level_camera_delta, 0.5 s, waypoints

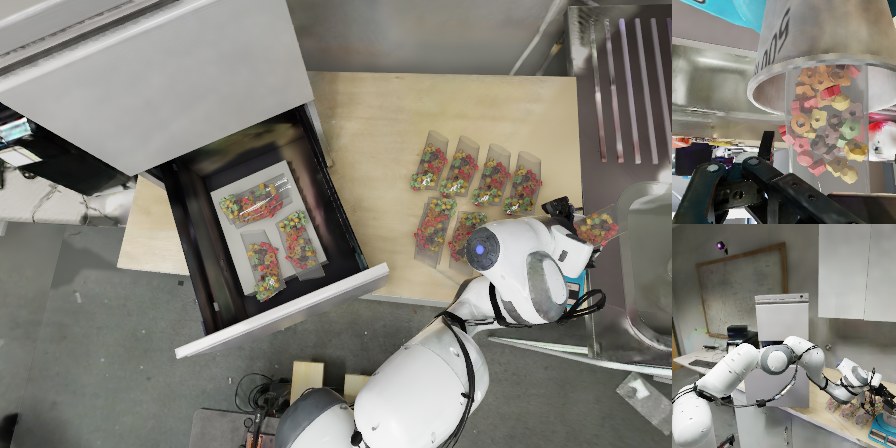R 438 809 177, 79 57 21, -23 -2 97, 88. Camera 952, -11 96 25, 99 11 0

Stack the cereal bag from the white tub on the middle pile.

R465461487474484480499
